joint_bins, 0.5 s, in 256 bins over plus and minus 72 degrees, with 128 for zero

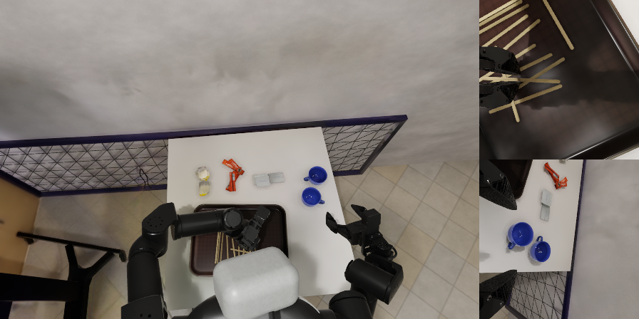R joints 18 -7 -29 -152 19 71 60, 377 -351 245, 79 19 -59, 24 -97 1, 92. L joints -66 18 -101 -89 135 42 66, 290 -7 20, 0 1 -100, -57 -82 0, 8. Camera 73 20 1316, 44 -1 -90, -4 -100 -1

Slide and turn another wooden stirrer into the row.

128 128 128 128 128 128 128 255 127 128 128 126 130 127 130 47
